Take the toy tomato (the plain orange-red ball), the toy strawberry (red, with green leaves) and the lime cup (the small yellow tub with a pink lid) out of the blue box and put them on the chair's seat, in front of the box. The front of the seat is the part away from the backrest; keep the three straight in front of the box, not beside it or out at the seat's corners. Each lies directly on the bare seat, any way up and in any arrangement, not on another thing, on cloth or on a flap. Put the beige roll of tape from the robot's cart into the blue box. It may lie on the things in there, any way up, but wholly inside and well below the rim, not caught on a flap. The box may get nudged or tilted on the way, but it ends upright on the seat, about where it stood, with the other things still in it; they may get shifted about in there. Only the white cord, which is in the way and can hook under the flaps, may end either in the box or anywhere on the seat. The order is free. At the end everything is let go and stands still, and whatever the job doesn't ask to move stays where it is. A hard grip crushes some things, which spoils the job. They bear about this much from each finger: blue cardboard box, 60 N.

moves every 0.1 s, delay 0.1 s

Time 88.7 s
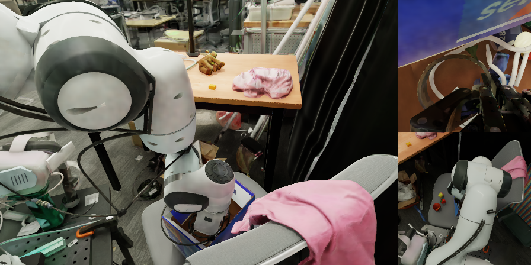C534 R497682366489598519590501543007e463520323

hold
hold
R499500499499500500522
R499500499499500500522
R499500499499500500521
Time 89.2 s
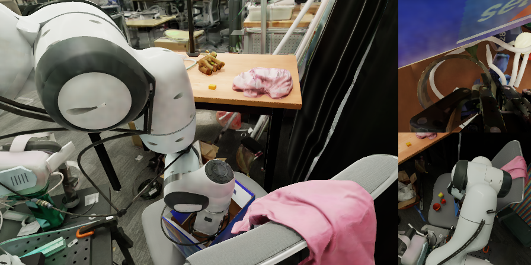C534 R497682366489598519590501543011e463520323

R500499499500500500512
R501498499
R502498499
R502498499
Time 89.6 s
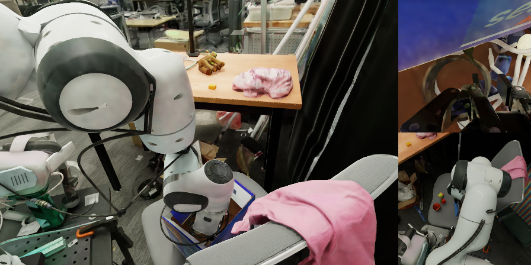C534 R496683366489598519590502543028e463520324

R502498499
R502498499
R501498499
R501498498
R500498498
R506478496500499500500
R511457494500497499500
R512437494500496499500
R508423493500496500500
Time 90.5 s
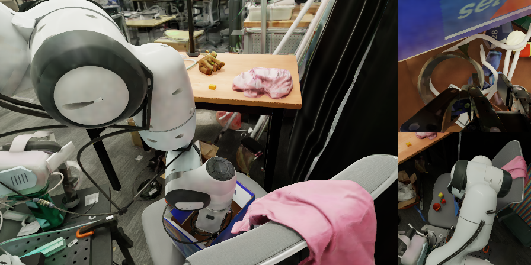C534 R500679366491598519590499543028e462516323

R498417494500496502500
R490416495500496503500
R484417496500497504500
R481419497501497504500
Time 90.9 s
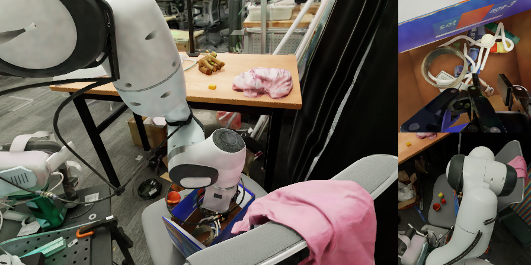C534 R505657367492598521589498546028e454501320

R479421498501498504500
R478421500502499504500
R477422501502500504540
R477422502502500504540
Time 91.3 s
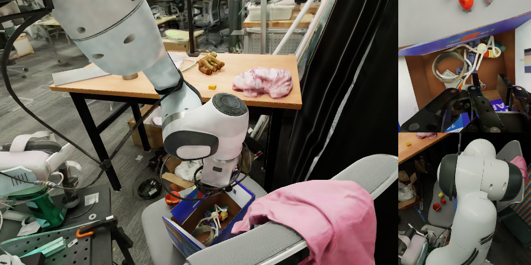C534 R503635369490597523587498549029e442486316

R480444499501500504540
R483466496500501503540
R486486494499502503538
R488498494499502503529
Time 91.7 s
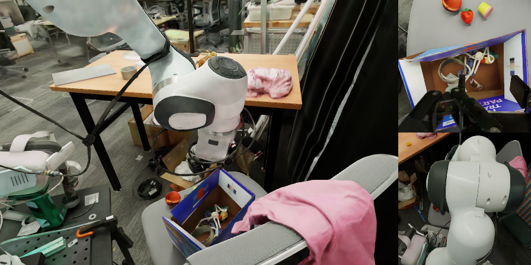C534 R500618370489596525586497550063e432477313

R490501496499502503519
R492500497499502503510
R494499498
R497498499
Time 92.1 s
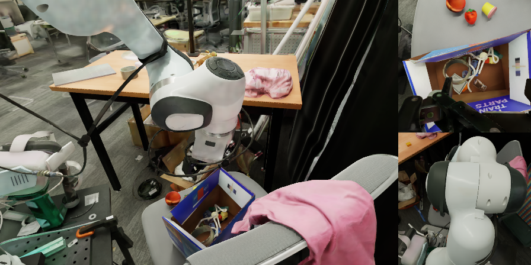C534 R498619369487596524587499549088e431476312

R498497499
R499497499
R500498499
hold
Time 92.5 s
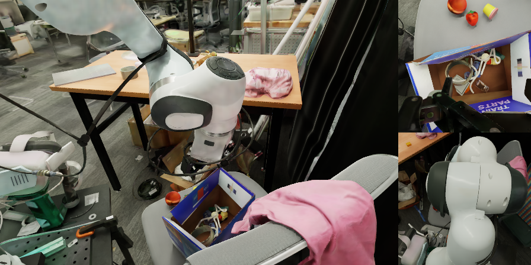C534 R498618369486596524588500548088e431476312

hold
hold
hold
hold
hold
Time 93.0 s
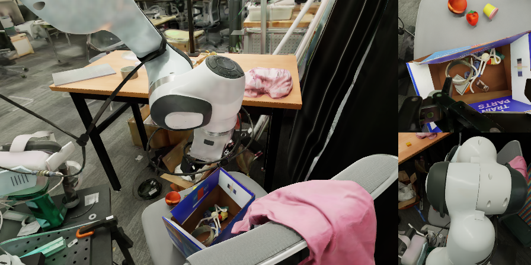C534 R498618369486596524587500549088e430476312

hold
hold
hold
hold
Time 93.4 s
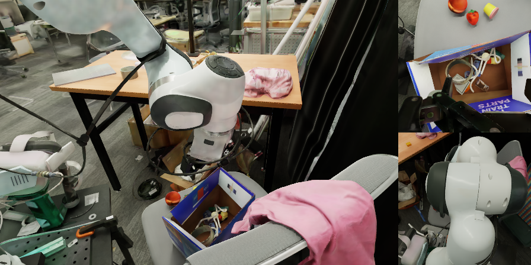C534 R498618369486596524587500549088e430476312

hold
hold
hold
hold
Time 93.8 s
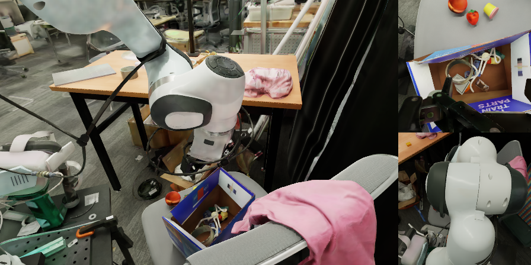C534 R498618369486596524587500549088e430476312

done
